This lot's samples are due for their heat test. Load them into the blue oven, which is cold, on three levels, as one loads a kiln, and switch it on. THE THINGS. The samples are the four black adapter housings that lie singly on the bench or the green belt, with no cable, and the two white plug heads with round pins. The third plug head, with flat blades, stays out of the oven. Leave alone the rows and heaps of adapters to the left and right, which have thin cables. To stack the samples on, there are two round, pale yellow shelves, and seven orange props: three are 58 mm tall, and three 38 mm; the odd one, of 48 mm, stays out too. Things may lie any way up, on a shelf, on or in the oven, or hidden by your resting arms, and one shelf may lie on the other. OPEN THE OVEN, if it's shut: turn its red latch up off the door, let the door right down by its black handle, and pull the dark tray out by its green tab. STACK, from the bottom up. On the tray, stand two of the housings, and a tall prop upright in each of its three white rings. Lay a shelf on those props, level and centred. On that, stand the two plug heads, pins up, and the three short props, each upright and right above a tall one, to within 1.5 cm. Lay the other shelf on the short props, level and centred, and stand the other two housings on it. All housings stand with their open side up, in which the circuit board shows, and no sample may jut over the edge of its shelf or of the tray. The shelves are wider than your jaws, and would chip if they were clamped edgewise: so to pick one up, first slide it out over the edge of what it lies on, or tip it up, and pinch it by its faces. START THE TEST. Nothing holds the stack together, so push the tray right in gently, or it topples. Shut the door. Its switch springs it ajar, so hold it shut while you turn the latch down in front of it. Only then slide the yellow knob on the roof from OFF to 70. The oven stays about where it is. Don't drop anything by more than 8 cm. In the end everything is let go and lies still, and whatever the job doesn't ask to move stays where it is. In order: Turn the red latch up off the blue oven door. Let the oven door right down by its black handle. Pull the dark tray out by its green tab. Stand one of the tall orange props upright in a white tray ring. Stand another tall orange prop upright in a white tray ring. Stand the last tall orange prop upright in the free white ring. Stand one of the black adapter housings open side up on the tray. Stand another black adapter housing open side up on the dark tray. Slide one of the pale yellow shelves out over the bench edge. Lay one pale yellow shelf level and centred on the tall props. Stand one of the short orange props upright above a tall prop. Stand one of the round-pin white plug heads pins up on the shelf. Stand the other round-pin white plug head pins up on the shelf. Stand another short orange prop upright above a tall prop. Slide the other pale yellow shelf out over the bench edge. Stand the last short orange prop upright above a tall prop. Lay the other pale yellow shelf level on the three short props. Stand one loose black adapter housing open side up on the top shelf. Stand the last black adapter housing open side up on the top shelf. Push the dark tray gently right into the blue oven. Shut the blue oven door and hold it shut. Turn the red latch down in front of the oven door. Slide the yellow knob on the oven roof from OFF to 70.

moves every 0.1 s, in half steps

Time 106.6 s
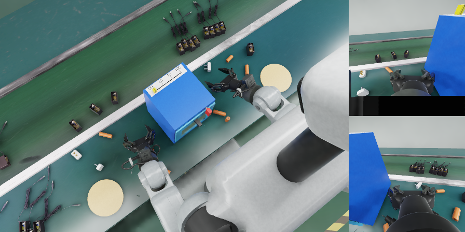C573 R548793387442558557571502570090e651737273 L466793326466560573590498543089e532739195

R519466487494492501500
R540430475490486503500
R555408475490484503500e598442529
R557412469489482502500e602434536
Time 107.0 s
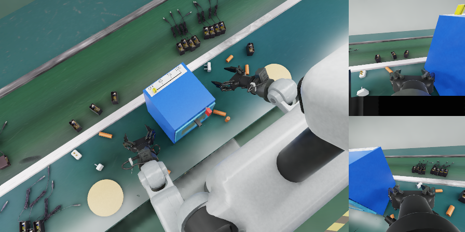C573 R554780381435561546564511576090e662730276 L466793326466560573590498543089e532739195

R545420458486476502487
R535430451482474504487
R524444446481476506465e598410566
R517458438479474505472e588406566
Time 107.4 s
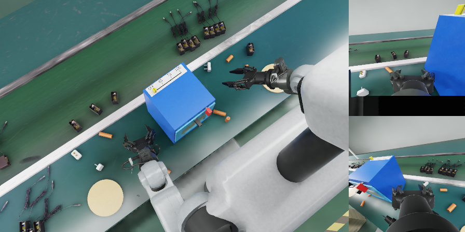C573 R559766370425561525550527583063e679716284 L466793326466560573590498543089e532739195

R506470433478476506460
R499474433480480508470
R498484452485488507480e533450529
R495488452485492507468e533446526
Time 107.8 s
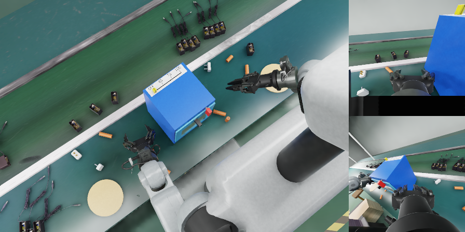C573 R559760359419558508538541583022e687705290 L466793326466560573590498543089e532739195

R492490435481492509473
R488488437482492512484
R483486438484498516500e519456501
R480486436483502520500e521450495
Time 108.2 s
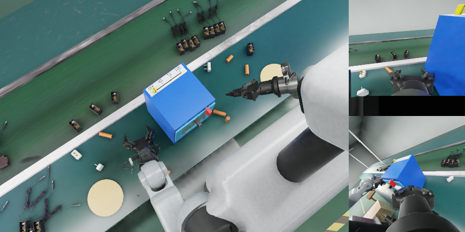C573 R555757347413549500530553579000e690699290 L466793326466560573590498543089e532739195

R486498433483500513500
R479496443487506518500
R472490450488512523500e499488464
R480498459490510517500e500488476
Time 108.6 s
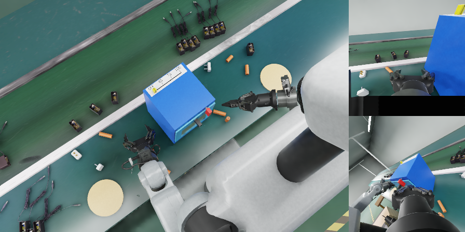C573 R550754337407537501526563573000e690695285 L466793326466560573590498543089e532739195

R480506476494510515500
R475506490496514516500
R473504493496514516500
R482500497497508510500
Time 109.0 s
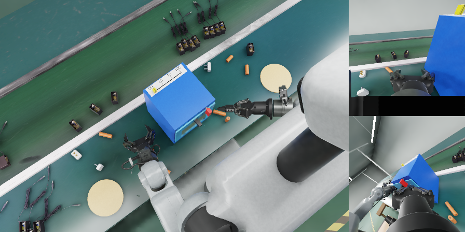C573 R546755335404527508525568569000e688698279 L466793326466560573590498543089e532739195

R487502501499506509500
R486502505500508510500
R486504502500510510500
R483502503501508508500
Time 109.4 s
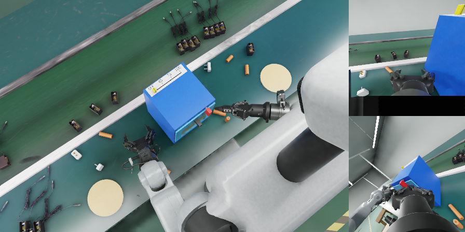C573 R543756335403521513524569568000e686701276 L466793326466560573590498543089e532739195

R483502503500508510500
R485500504501508508500
R492502501499504504500
hold
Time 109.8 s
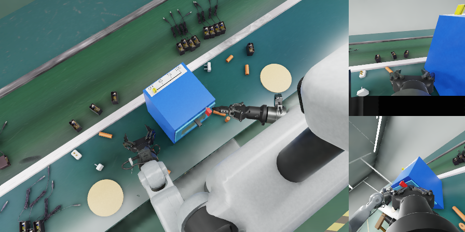C573 R541756335403517517524570567000e683704273 L466793326466560573590498543089e532739195

hold
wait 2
R490500493
R479500485500502500500
R479498485
